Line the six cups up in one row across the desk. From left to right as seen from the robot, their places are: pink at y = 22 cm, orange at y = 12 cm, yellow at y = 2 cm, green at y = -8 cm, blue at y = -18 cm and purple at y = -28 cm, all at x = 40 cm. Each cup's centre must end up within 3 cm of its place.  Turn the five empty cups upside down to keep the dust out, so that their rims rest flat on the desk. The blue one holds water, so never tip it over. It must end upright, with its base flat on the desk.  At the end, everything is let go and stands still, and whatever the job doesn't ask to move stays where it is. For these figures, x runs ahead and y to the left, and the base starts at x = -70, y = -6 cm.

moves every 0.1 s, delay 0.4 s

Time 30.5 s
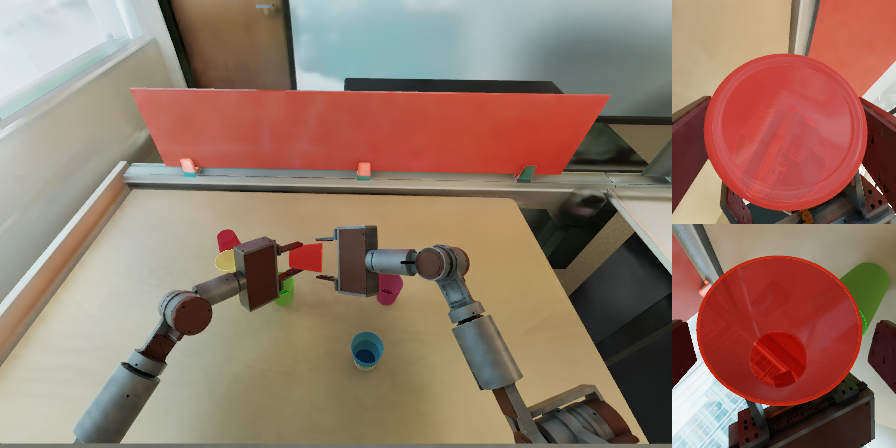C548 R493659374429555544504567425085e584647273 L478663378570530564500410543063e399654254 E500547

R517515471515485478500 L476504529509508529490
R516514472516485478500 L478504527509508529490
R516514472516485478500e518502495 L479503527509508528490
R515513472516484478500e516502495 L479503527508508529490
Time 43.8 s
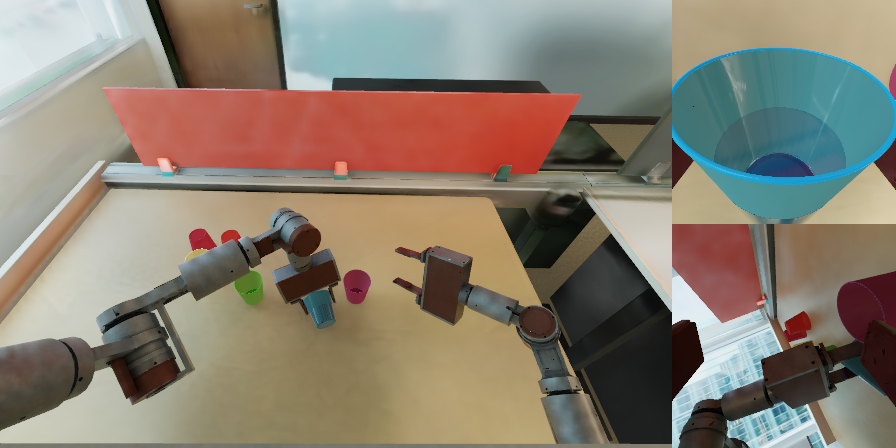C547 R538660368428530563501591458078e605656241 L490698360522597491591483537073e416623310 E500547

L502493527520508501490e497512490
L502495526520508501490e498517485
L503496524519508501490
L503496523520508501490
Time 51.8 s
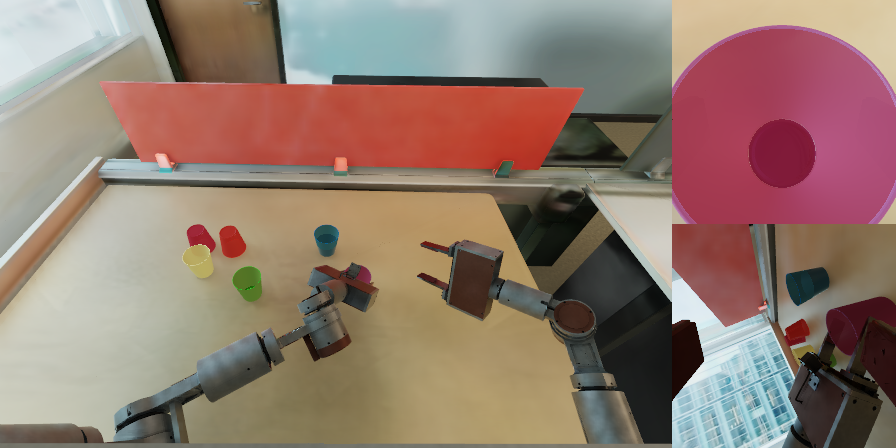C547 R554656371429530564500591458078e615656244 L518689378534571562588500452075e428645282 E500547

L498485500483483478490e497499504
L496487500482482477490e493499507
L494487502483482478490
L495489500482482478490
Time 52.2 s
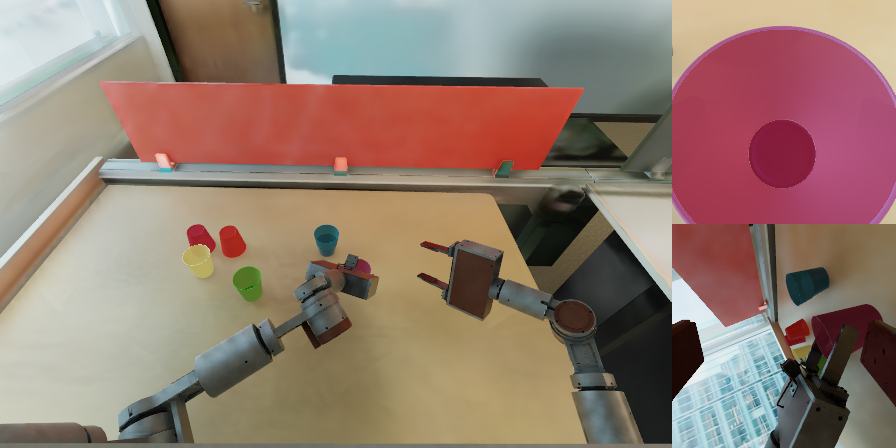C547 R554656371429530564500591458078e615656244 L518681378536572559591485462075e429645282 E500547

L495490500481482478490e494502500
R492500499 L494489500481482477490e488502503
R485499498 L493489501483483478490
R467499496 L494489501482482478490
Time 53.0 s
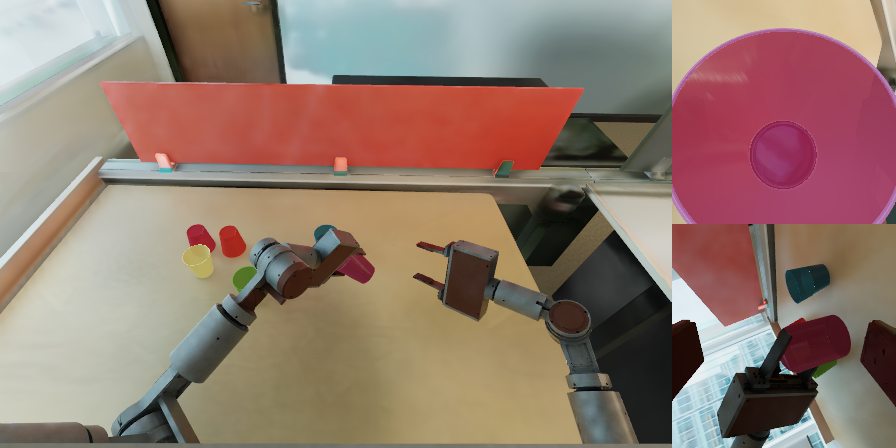C547 R550656370429530564500591458078e612656244 L514670379557569545560428534075e428646280 E500547

R476502505 L493489501485485482490e496505492
R491502504 L495491500490490488490e484505500
R497500501 L495495500494495493490
L498498500497498497490
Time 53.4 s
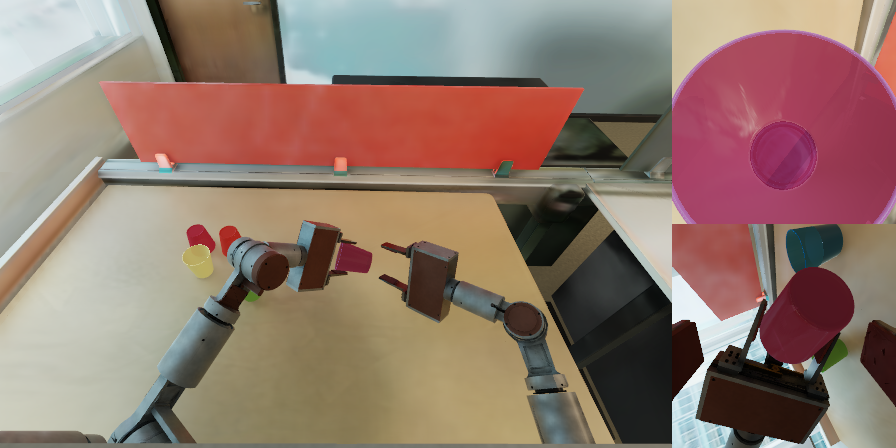C547 R529655369429530564500590457078e599657244 L511665379566560545522427565075e428647276 E500547

Le494501501
Le494501502
hold
hold
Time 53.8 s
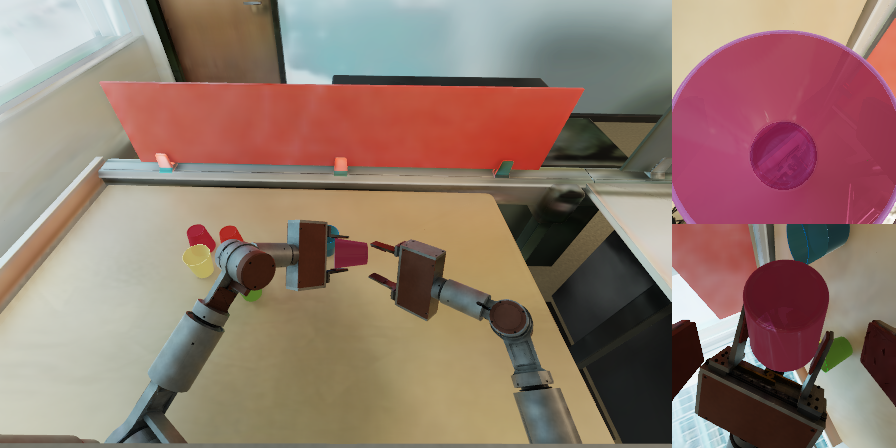C547 R525655370429530564499590457078e596656245 L509662380570555546501435576075e426648275 E500547

hold
R496505506
R492509512
R487509515 Le479501509
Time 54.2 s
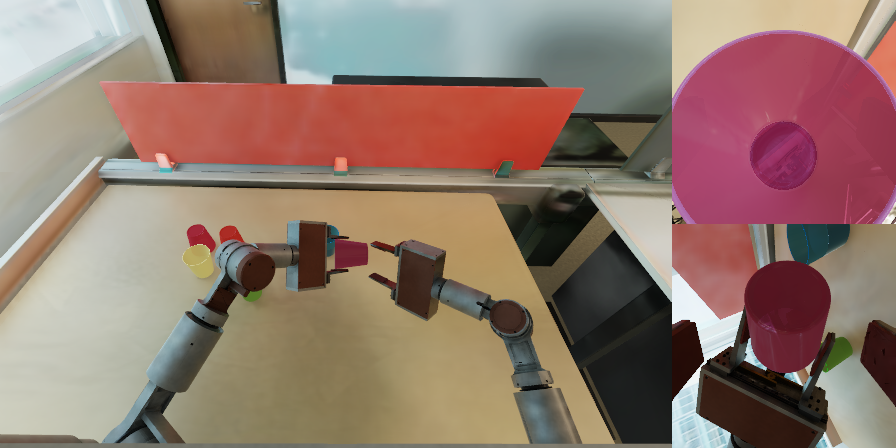C547 R525655370429530564499590457078e596656246 L509662379570555545501436577075e425649275 E500547

R484508517 Le472501512
R485507514
R487505511
R491503508 Le476499511
R494502505 Le471498514
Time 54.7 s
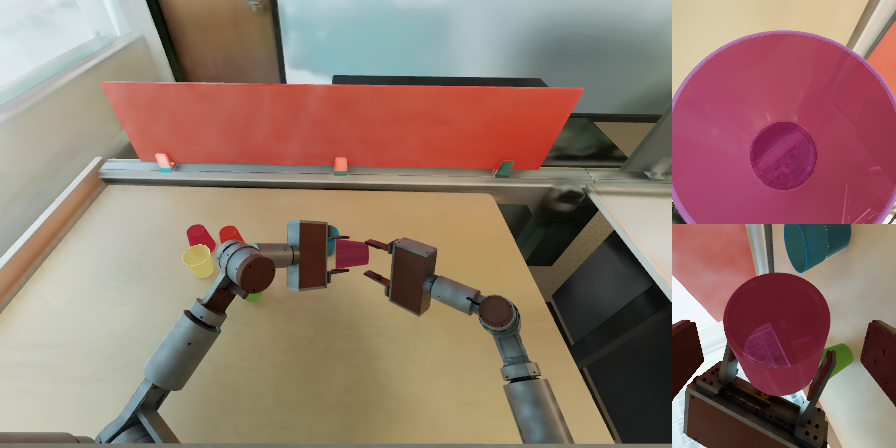C547 R521659375429530564499590457078e593656249 L509662379570555545501436577075e421649277 E500547

R497501502500500500460 L498501501
R499501500500500500460
R500501500500500500460
R500500500500500500460
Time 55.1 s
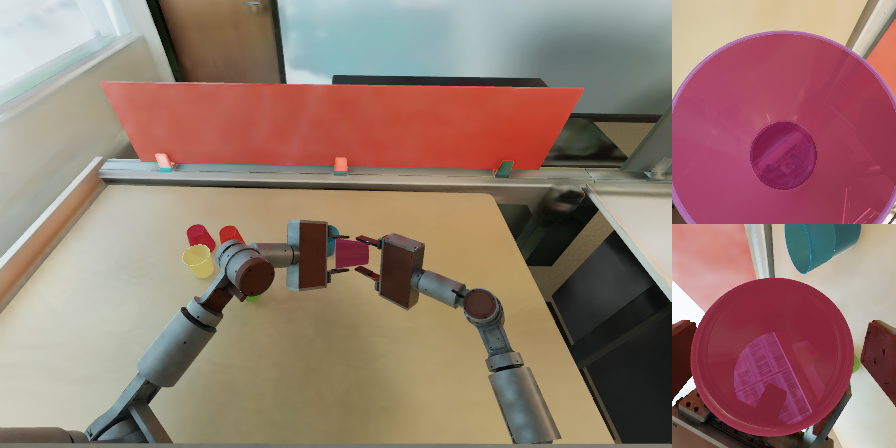C547 R517661380429530564499590457078e590655253 L509661379570555546501436577075e417648279 E500547

R499500500500500500460
L500500499500499499514
L500500499500499499510
L494495497500500500507e483499505
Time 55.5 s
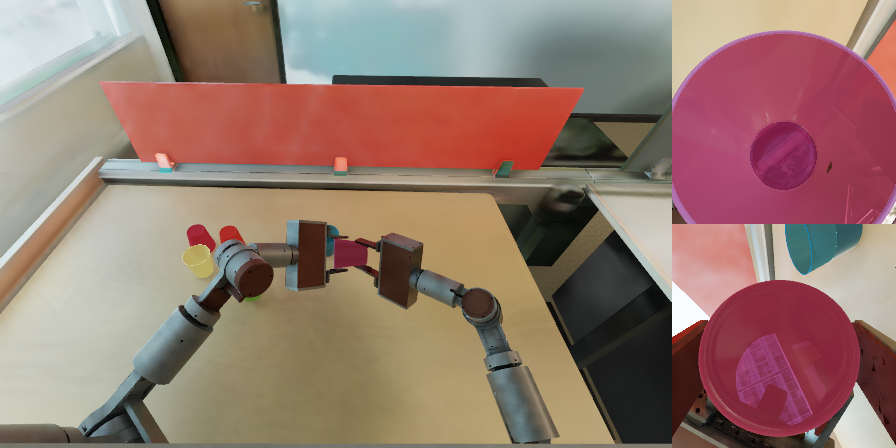C547 R516661380429530564499590457061e590655254 L509662380570555546501436576075e414648281 E500547

L489493493e478500505
R508501500 L477487488504503505500
R515501500 L470483482506505509500
R516504508504496490490 L462495485509509517500
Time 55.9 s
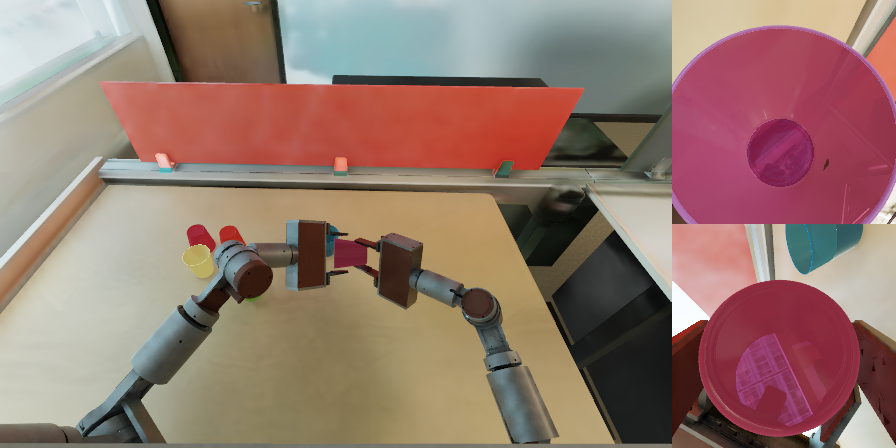C547 R516661380429530564499590457061e590655254 L509661379570555546500436577086e412648281 E500547

R514507516509491480490 L458508489512512523500
R508507525512489474490 L458513493514513525500
R502509528512488471490 L461514494514514526500
R499508528513487470490 L464514495514514526500
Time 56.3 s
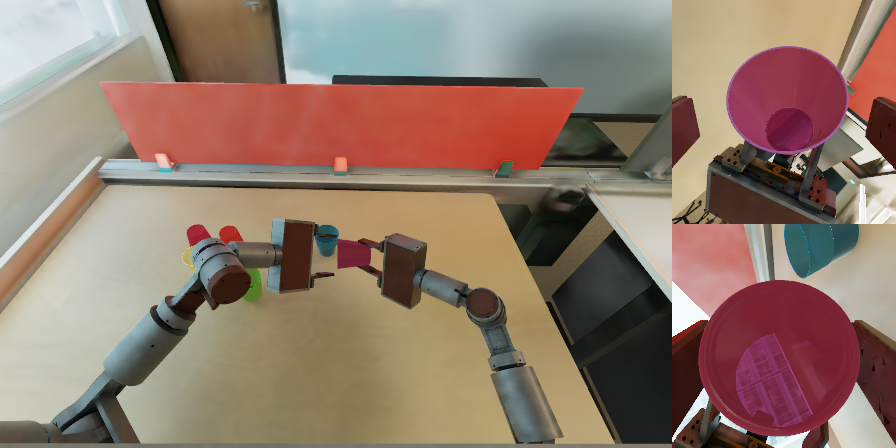C547 R519662380429531563502591458061e592655255 L499656373567559544512432573085e401647283 E500547

R498508527513487470490 L465514495515514526500
R498508526513487470490 L465515495515514526500e484497499
R498507526514487470490 L465515496514514526500e489502493
R498507526514488470490e492482534 L466515495514513525500
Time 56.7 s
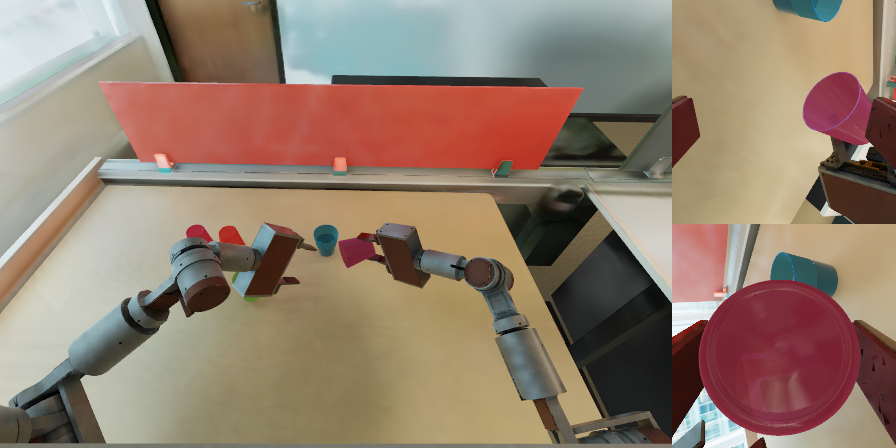C547 R521665390434547558543588477061e599651271 L482661370552573545551431552085e386642289 E500547

R497507525513488470490e489482531 L465515495514514526500
R496509526513487470490 L463516494514514526500e486506482
R497509528513487470490 L462517494514513525500e488513471
R497512526511489473490 L465518492511511521500
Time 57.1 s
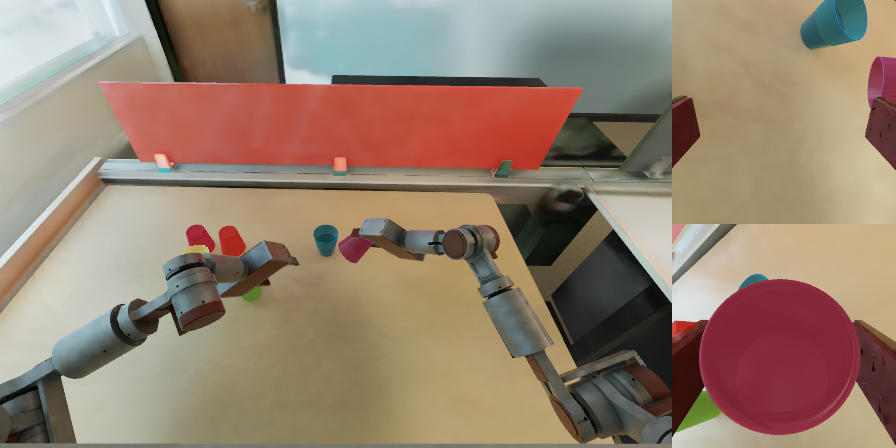C547 R521670400448563558579561505061e601644288 L468667368533578553583449524085e378640290 E500547

R496515523510490477490 L465517493510510519500
R497515513506494487490 L475512496507507513500e489509472
R499515503503498495490 L484508496504505508500e502516469
R500509500 L494505496502502502500
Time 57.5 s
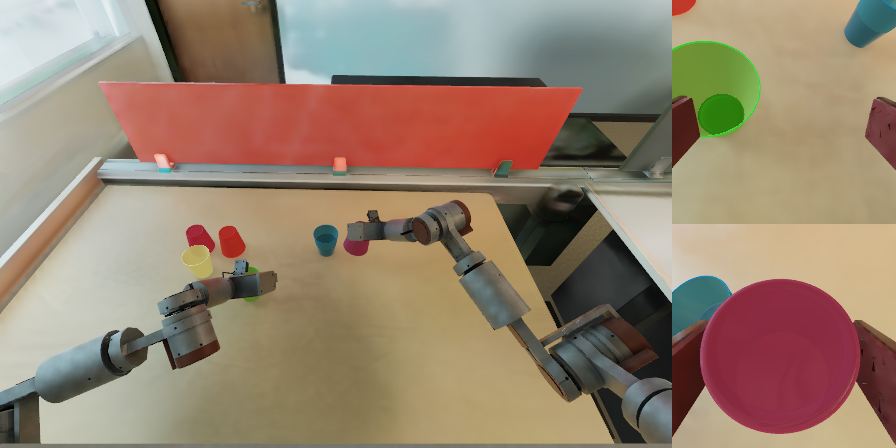C547 R520675411467571562594519529061e596636300 L452673367516575564598482498085e371641283 E500547

R500504500 L499502498
hold
hold
hold
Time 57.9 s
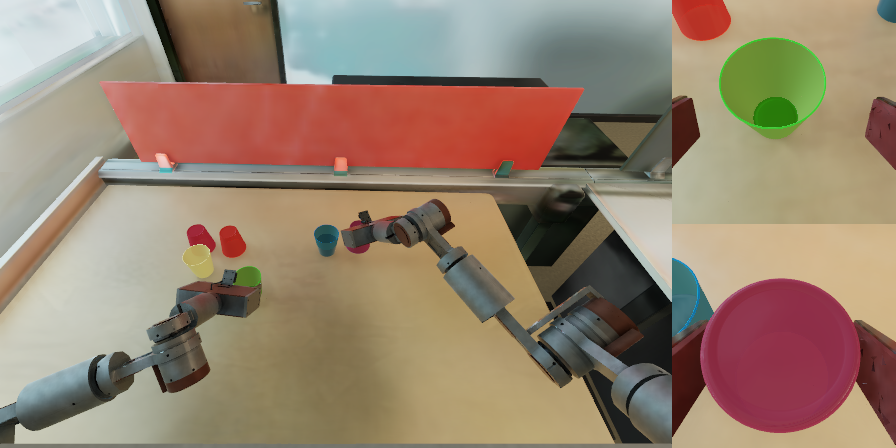C547 R520680416474571566593500536061e593633304 L443677365510571570599499487085e366643275 E500547

hold
R500504499 L499507507
R500509499 L499514514500499501500
R500511499 L500519519e518511492
R500510499 L502521521e522513489
R500508499 L502520517
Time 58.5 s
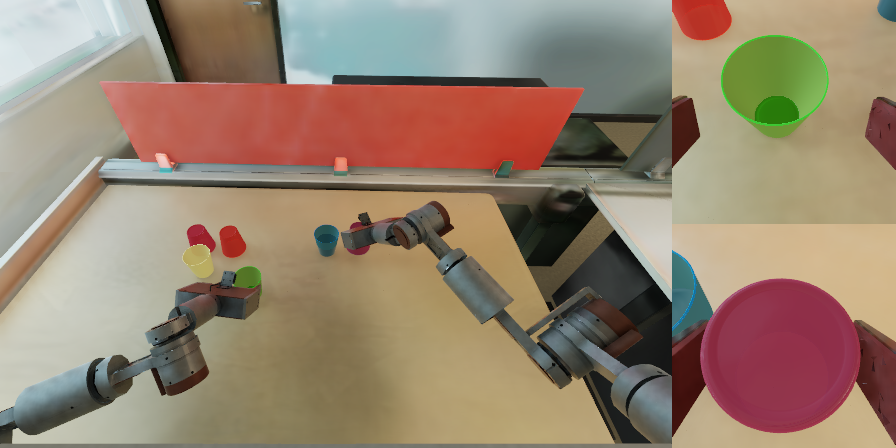C547 R520681416474571566593500536061e592633303 L443678365510571570599499487085e367644273 E500547

R500507499499500501490 L502516515
R500505500 L502511510e511506496
R500504500 L501506507e512507494
R501502500500500500518 L502504502499500500460
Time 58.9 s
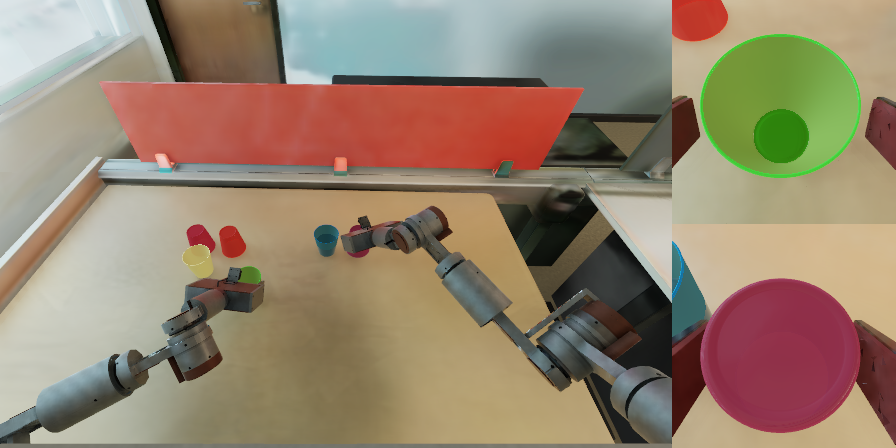C547 R520685415474570566593500536061e592634303 L442686373509571570599500488085e372646272 E500547

R500501500500500500518 L500502500500500500460
R500501500500500500513 L500501500500500500460
L500500500500500500460
L500500500500500500460
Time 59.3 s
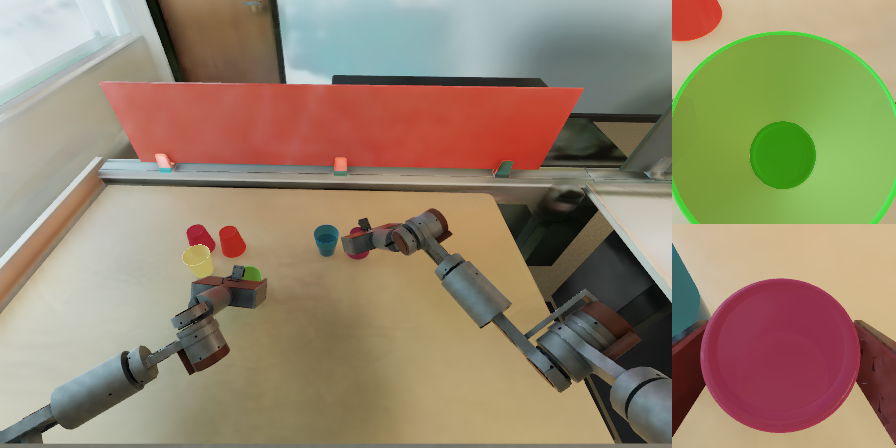C547 R520686415474571566593501536063e592634302 L443689377509571570599500488080e375648271 E500547

hold
R502495495 L500494500
R503490491 L501487500
R506483482498502505500 L503478500497497494490
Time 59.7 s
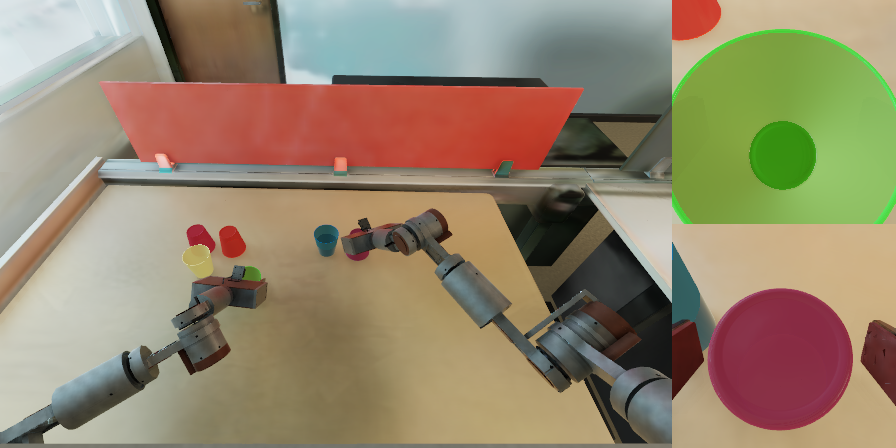C547 R520686415474571566593501536078e592634302 L443689377509571570599500488075e376648271 E500547

R508476475495505511500 L505471500493494487490e511501506
R502478471492508518500 L515475501490490481490e522504507
R494481470490510524500 L525482501488487476490
R491485471488511527500 L528485501487487475490
R491486473488512527500 L526486502486487475490
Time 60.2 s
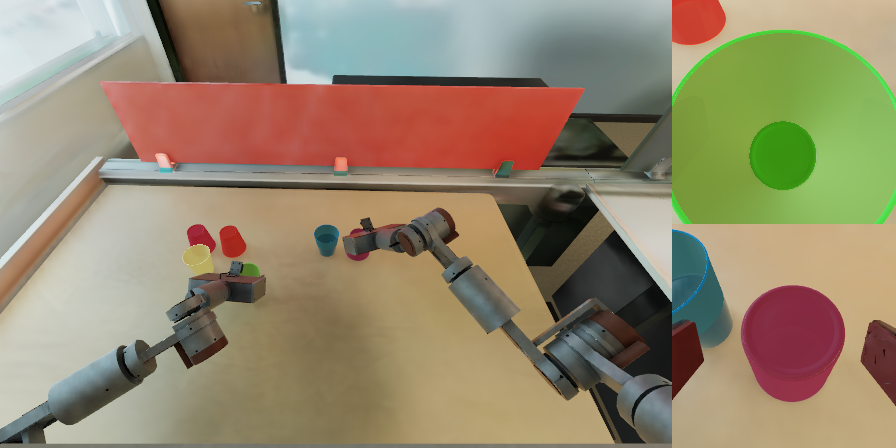C547 R520680409471571565594507535078e596637299 L443683377511573568599494491075e377648273 E500547

R490486473488512527500e491518466 L525488502486486474490
R489487474488511527500e488517464 L525489502487486474490
R488488474488511528500 L525490501486487475490
R488487474488512528500 L525490501486487475490
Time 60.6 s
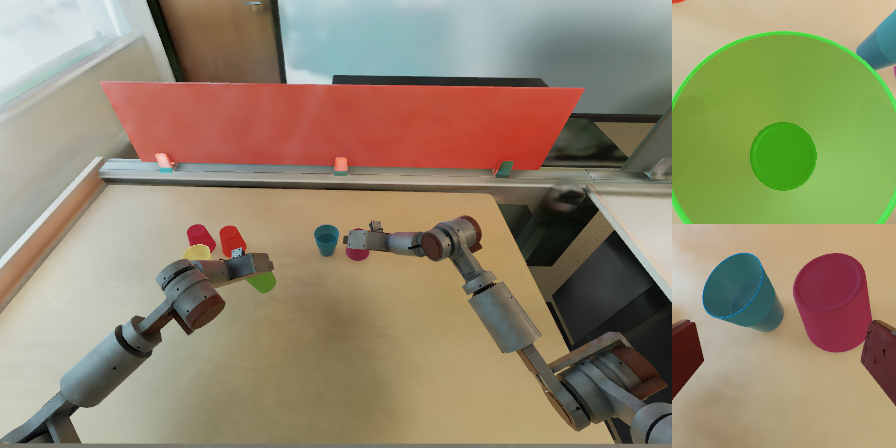C547 R518672398456567560588544516078e598644289 L452676377525578557591461513075e387649276 E500547

R488487474488512528500 L525489502487487475490
R487487474488511527500 L526489502487486474490
R487487473488511527500 L527489501486486474490
R485485471489512527500 L527489501486487475490
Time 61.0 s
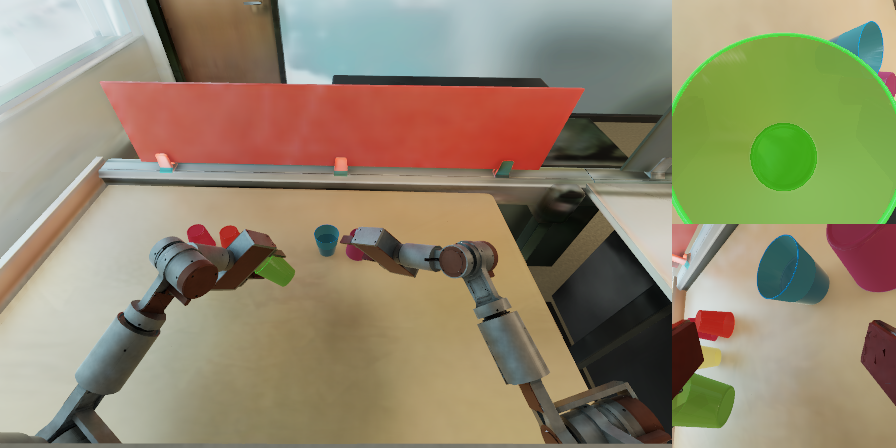C547 R514666387441557557564576492078e594650275 L463671378543576548566437541075e398650276 E500547

R482487474490510524500 L527488502488488478490e511501495
R480489478491509521500 L527488502490489480490e504502495
R482496491494505512500 L518493501494494487490
R483502501498501504500e497500502 L512496500496496492490
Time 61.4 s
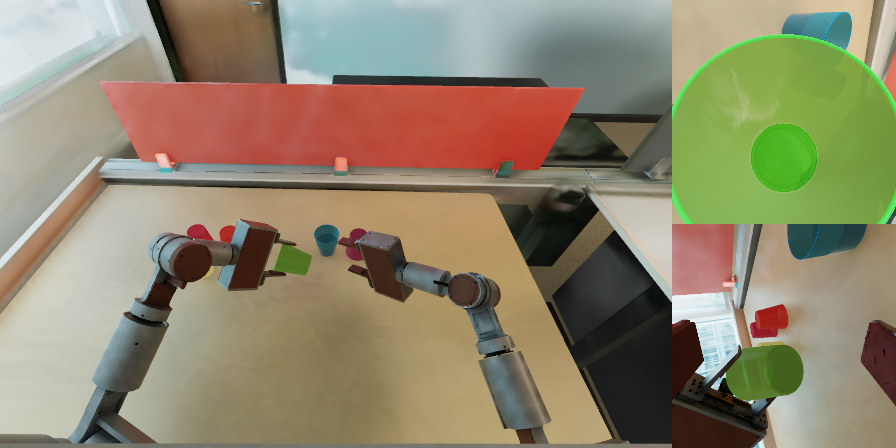C547 R508659376431540560526591469078e587654258 L473666379561566545529429565075e409651274 E500547

R491501504e505501507 L506497500498498496490
R498500501 L502499500e490501503
Le488501503
hold
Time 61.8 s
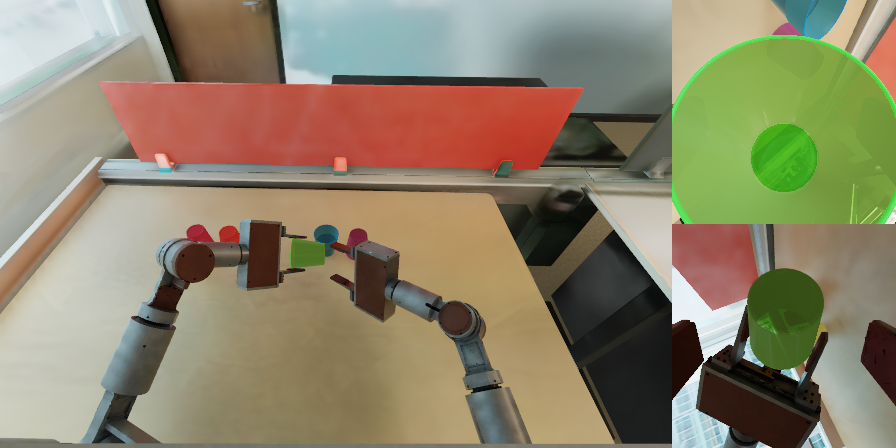C547 R501655370429530564500591458078e578654245 L483661380570555545503435576075e413651272 E500547

hold
hold
B500505500
B500510500
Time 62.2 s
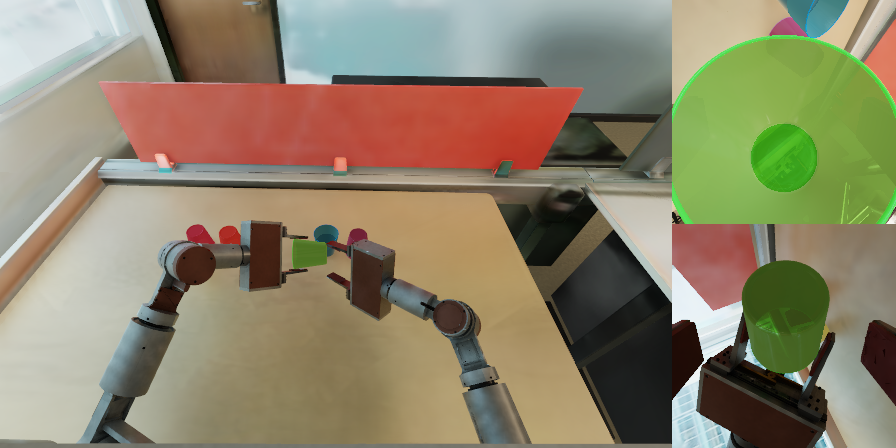C547 R499655370429529564500591458078e579654247 L483662379570555545500436577075e412651272 E500547

B500515500
B500518500
B500520500
B501520500
B501520500
B501520500
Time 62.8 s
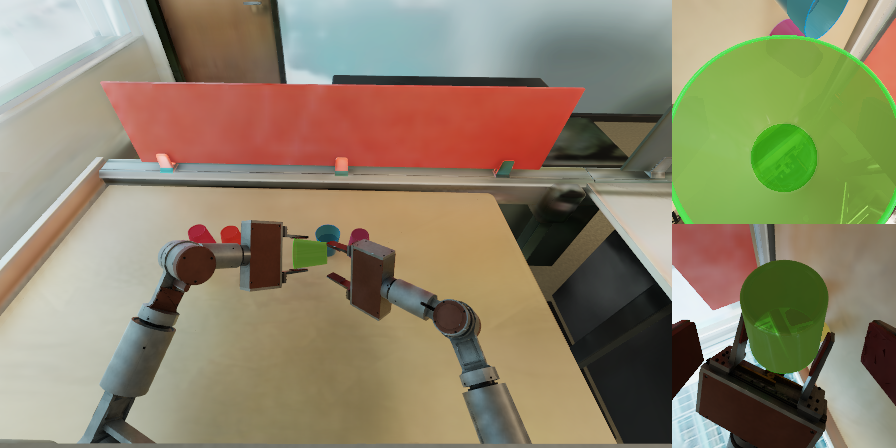C546 R500653368429529564499591458078e578652243 L484659377571554545501436577075e412649270 E500547

B501520500
B501520500
B501520500
B501520500
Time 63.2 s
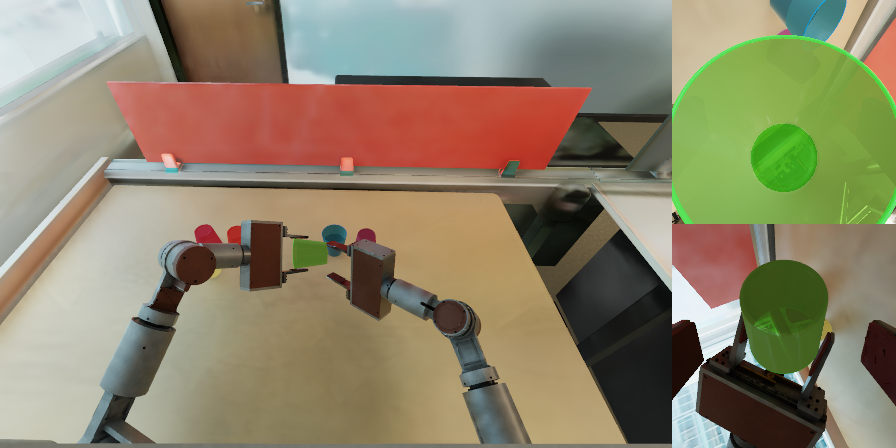C547 R494657363429529564500591458078e573656240 L478663372571554545500436577075e407653264 E500547

B502520500
B502520500
B502520500
B502520500
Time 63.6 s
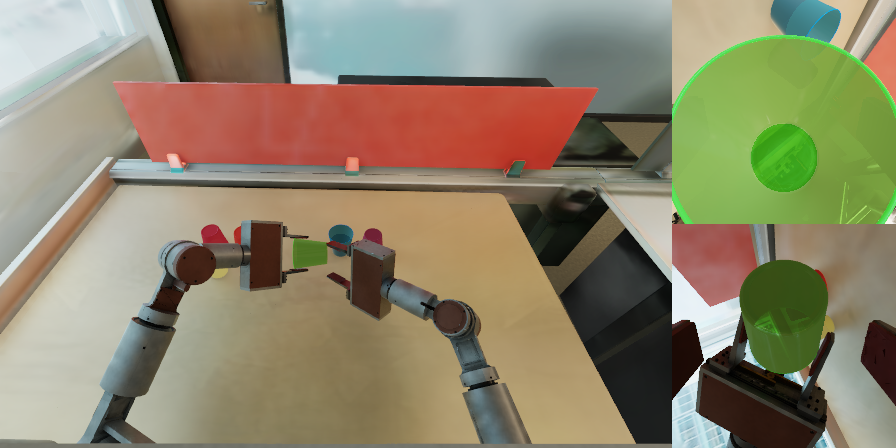C547 R497656366429529563500591458078e577654243 L482662375571554546500436577075e411652267 E500547

B502520500
B502520500
B502520500
B502520500
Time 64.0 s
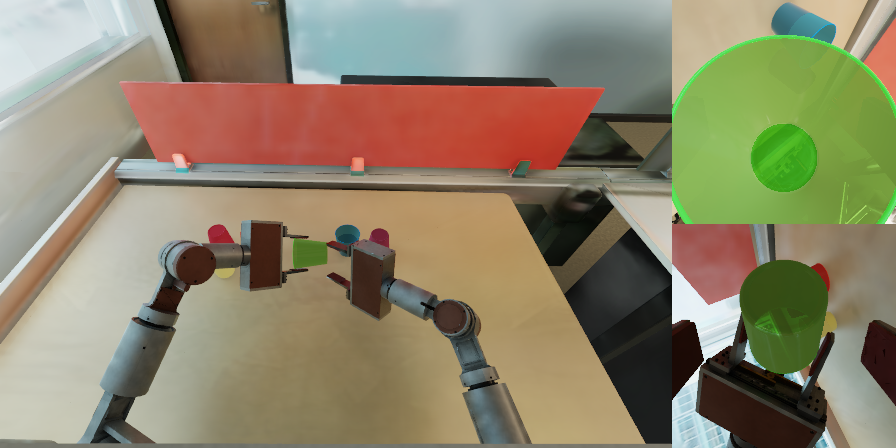C547 R496658365429529564500591458078e575656241 L480664374571554545500436577075e409654266 E500547

B502520500
B502520500
B502520500
B502520500
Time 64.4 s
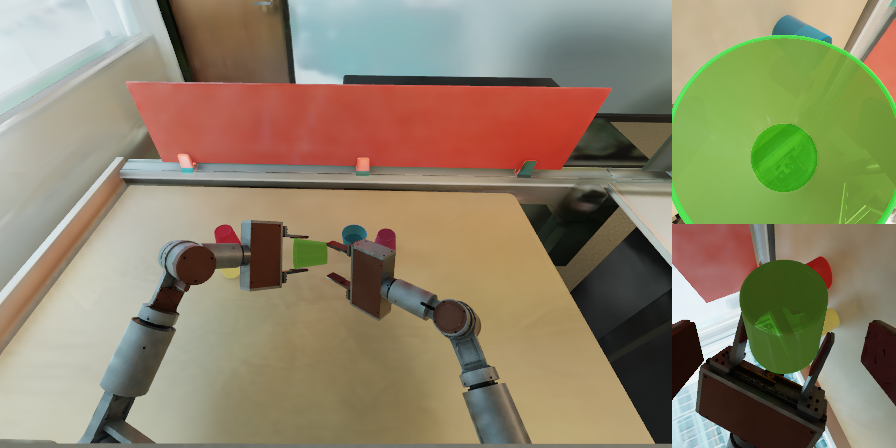C546 R499655368429529564499591458078e578653244 L484661377571554545501436577075e411651270 E500547

B502520500
B502520500
B502520500
B503520500
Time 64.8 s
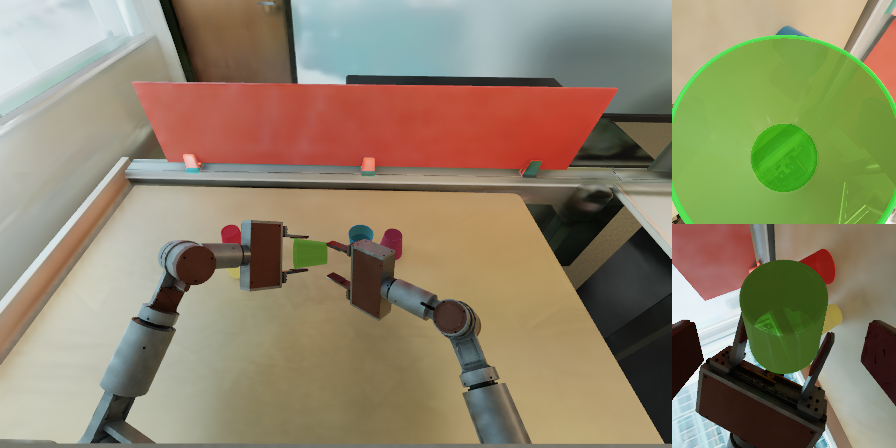C547 R494654367429529563500591458078e574653244 L478660376571554546500436577075e407650268 E500547

B503520500
B503520500
B502520500
B502520500
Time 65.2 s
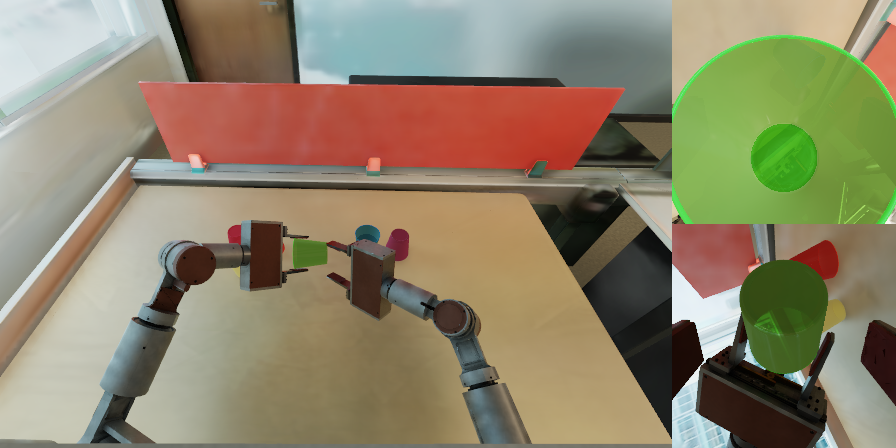C547 R497660369428529563500591458078e577659246 L481666378570554546500436577075e410656271 E500547

B502520500
B502520500
B502520500
B502520500
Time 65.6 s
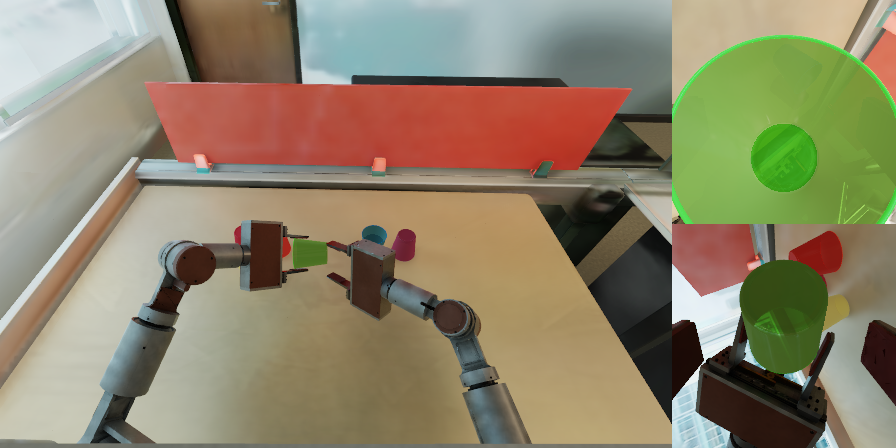C547 R497656369429529564500591458078e575655245 L481662378571554545501436577075e409652271 E500547

B502520500
B502520500
B502520500
B502520500
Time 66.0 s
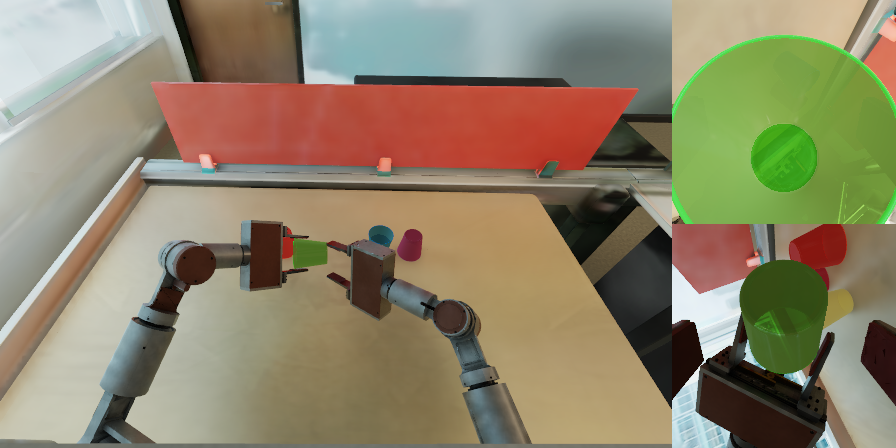C547 R497655366429529564500591458078e576654243 L481661375571554545500436577075e410651268 E500547

B502520500
B502520500
B502520500
B503520500
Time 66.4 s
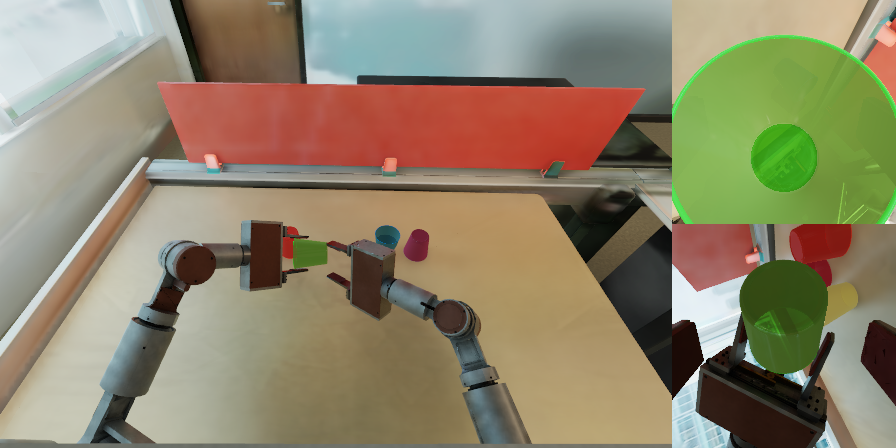C547 R496657367428529563500591458078e577656244 L480663376570554546499436577075e410653268 E500547

B503520500
B503520500
B502520500
B502520500
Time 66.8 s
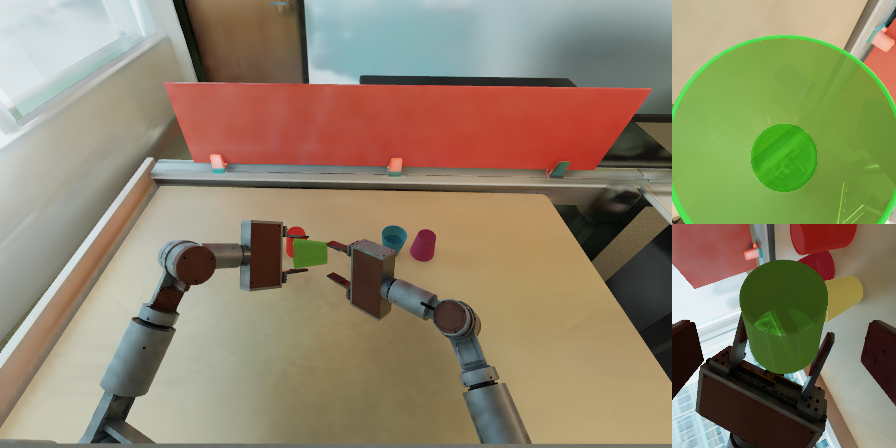C547 R498655364429529564500591458078e577654240 L482661373571554545501436577075e410651266 E500547

B502520500
B502515500
B502510500
B502505500
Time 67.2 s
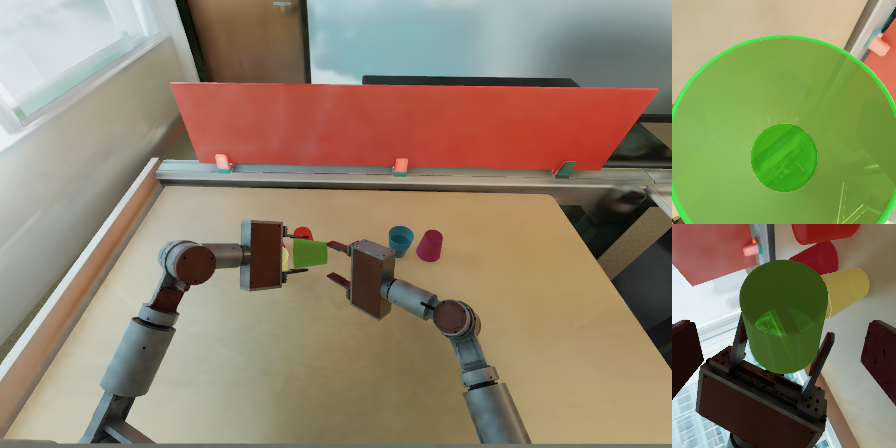C547 R498658363428529563500591458078e578656240 L483664372570554546500436577075e412654264 E500547

hold
hold
hold
R496504506
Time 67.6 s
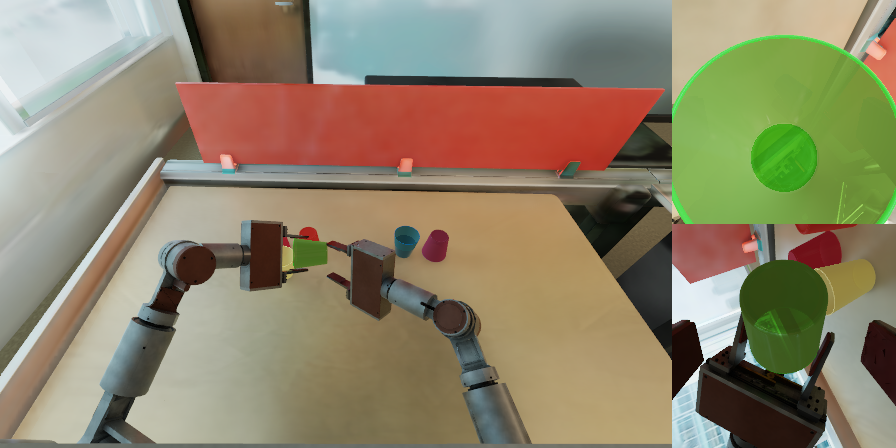C547 R495654367429529564500591458078e574653243 L480661376571554545501436577075e407651269 E500547

R493508512
R489508516 Le484500504
R486507517 Le480500505
R486505514e504499519
R487504511e507500517
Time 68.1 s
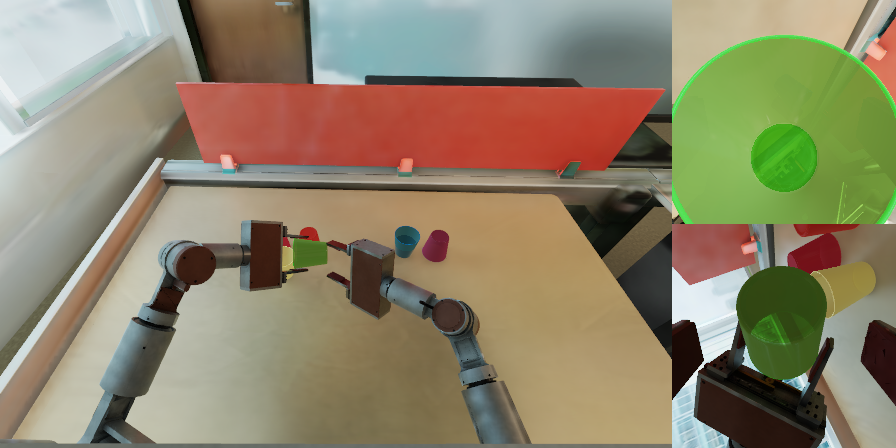C547 R495656369429530564500591458078e574653244 L480661376571554545501436577075e407651269 E500547

R492503508
R495502505 Le482499505
R498501502500500500460 Le484499505
R499500501500500500460
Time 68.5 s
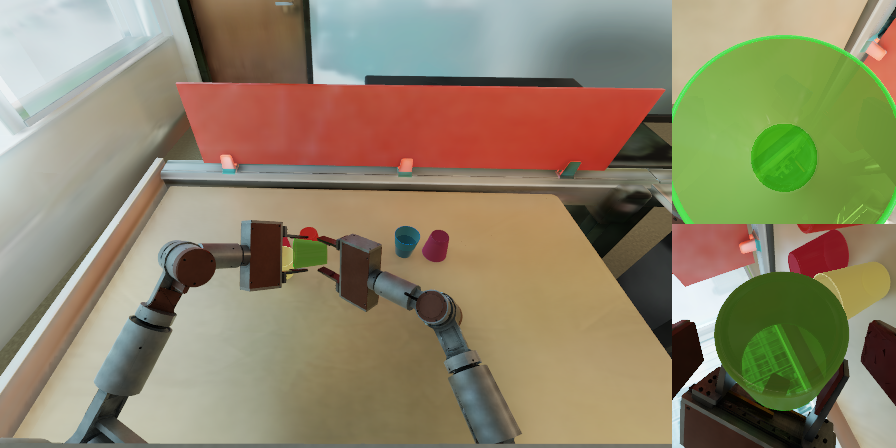C547 R489658374429529564499591458078e573652251 L480661376571554545501436577075e403650270 E500547

R499500500500500500460
R499500500500500500460
R500500500500500500460e505501502
R500500500500500500460e505501502
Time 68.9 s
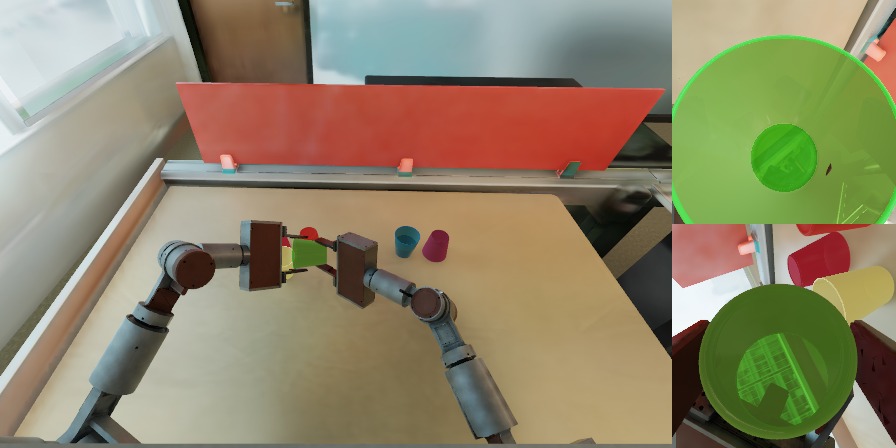C547 R488660376429530564500591458061e574652254 L479661376571554545501436577075e400650271 E500547

L499501499500500500514
L499500499500500500510
L494496496500500500507
L489492493
